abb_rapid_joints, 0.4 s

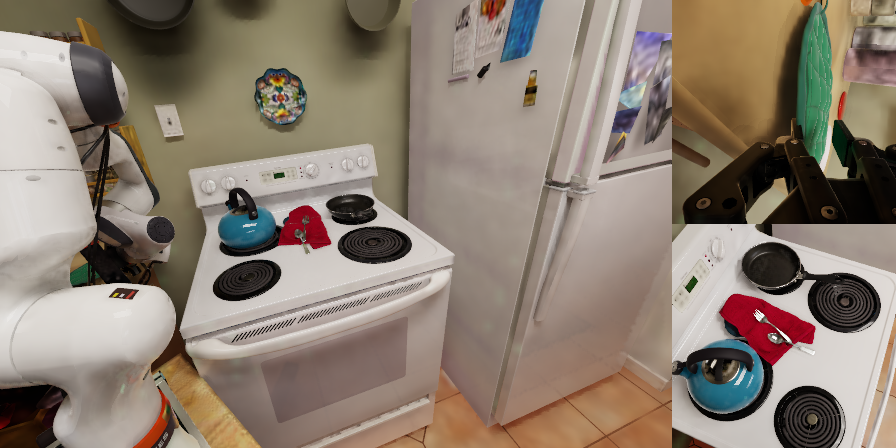R joints 42 13 28 -135 124 145 -67, 128 607 41, -25 86 -44, -12 43 90, 30. Camera 39 -435 462, 67 60 -43, 64 -77 -9
MoveAbsJ [42.5,13.2,27.9,-134.6,124.2,144.6,-66.6], vmax, fine, tool0;
g_MoveTo 30.1;

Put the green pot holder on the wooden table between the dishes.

MoveAbsJ [42.1,14.9,27.6,-134.0,123.7,142.8,-67.8], vmax, fine, tool0;
g_MoveTo 30.6;
